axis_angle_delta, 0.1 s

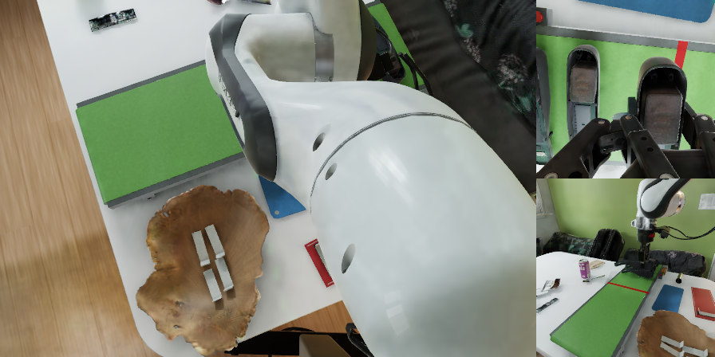R 636 140 173, 2 2 -100, -49 87 1, 40. Camera 298 178 854, 24 0 -97, 5 -100 1

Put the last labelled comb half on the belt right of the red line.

position: 1.5 0.9 -3.8; rotation: -0.24 0.28 -0.93 5.5; gripper: 0.0
